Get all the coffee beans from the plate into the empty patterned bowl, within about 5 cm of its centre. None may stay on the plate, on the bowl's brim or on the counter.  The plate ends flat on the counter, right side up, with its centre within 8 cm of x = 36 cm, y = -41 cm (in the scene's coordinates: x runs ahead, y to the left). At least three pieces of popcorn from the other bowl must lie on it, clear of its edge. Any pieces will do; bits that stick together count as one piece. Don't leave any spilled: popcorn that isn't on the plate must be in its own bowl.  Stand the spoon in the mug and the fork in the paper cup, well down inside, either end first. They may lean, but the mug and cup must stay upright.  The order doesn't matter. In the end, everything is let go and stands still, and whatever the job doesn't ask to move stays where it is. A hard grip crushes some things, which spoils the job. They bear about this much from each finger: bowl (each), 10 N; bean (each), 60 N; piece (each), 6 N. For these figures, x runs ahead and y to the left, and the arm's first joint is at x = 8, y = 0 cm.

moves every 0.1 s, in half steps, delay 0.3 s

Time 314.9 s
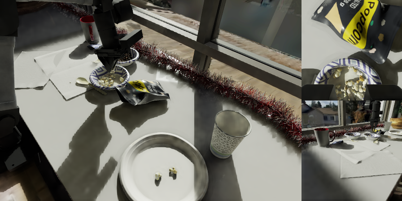C542 R463600403522597488457498410010

R502502498
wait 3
R505494491500496500500
R509488482500492500500
R520470462500482500500
R533452440500474500500
R543446428502468498500
R543450430504462497500
R536462433504458501500
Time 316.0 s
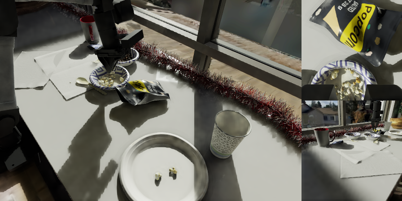C542 R464599400521597487460496409010

R536478433503456504500
R535488431503454504500
R539490431505454503500
R527492455506462501500
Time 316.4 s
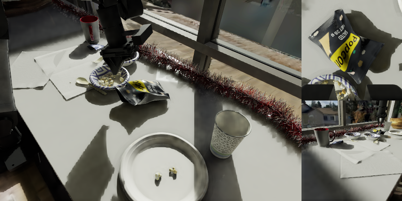C542 R472592387524596490472497404010

R529492455506462501500
R535492452506460499500
R543492438506458499500
R537494453506466497500
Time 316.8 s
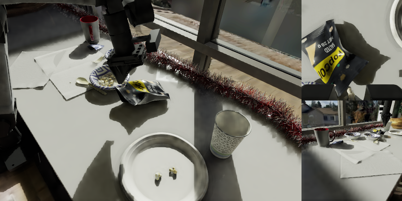C542 R477591375523597492487495401010

R537500453506464499500
R539508451506460501500
R547510440506458501500
R539518453505466503500
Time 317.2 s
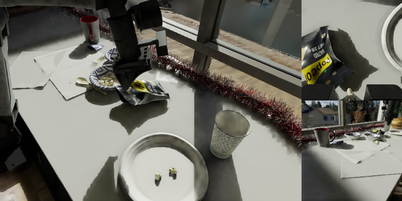C542 R482590365524597496500496400010

R539530455503464506500
R543538452503462506500
R549542439505460505500
R539536455505468503500
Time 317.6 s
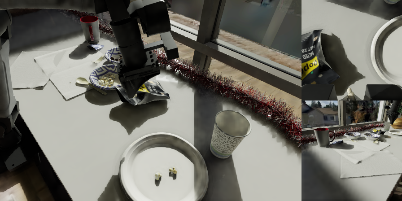C542 R487588355526597501514497401010

R539540455505468503500
R543542452505466503500
R551550443505462503500
R539546453505470503500
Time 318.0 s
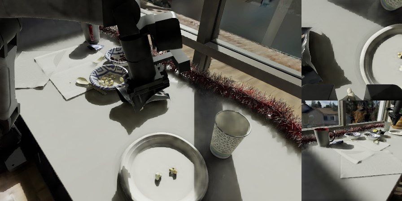C542 R492591345524597504529497404010

R537548455505470503500
R543548452506468501500
R547554444506466501500
R539564443505470503500
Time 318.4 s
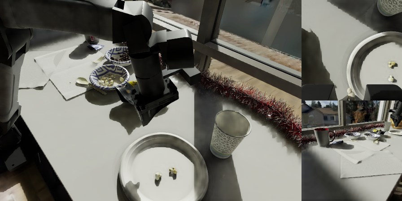C542 R497595336522597507539498408010

R533566454505474505500
R529560469505478503500
R529552477506482501500
R523550482506488501500
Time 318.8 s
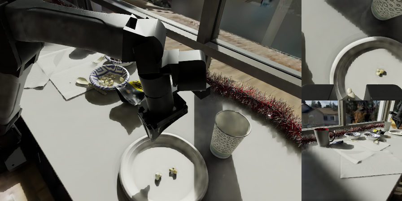C542 R502600327521597510549498413010

R520548487506490501500
R516548489506494501500
R513548492507494503500
R509550492507496505500
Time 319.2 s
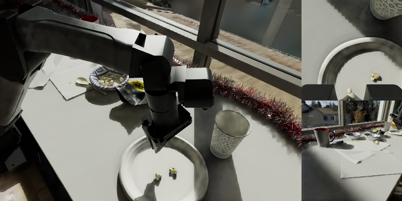C542 R505604323521597511555498416010

R505552495505496507500
R504554497505496507500
R502554500505496507500
R500552498505496507500
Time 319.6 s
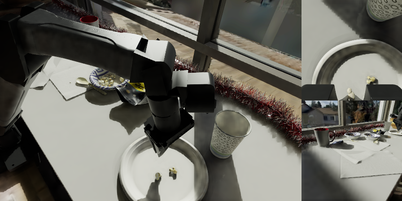C542 R507606322522597511556497417010

R494552501506496509500
R492552501506496511500
R490552502506496511500
R492550501506498511500
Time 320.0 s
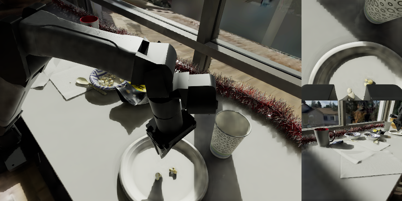C542 R508606321524596511556496417010

R492550501506498511500
R492544501506498509500
R494526501505498505500
R498508500
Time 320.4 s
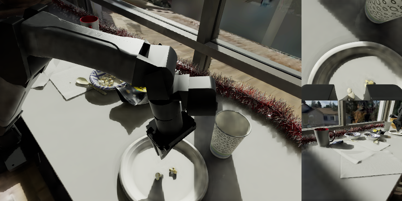C542 R508608321523597512556497417010

R502496502
R502496502
R502496500
hold
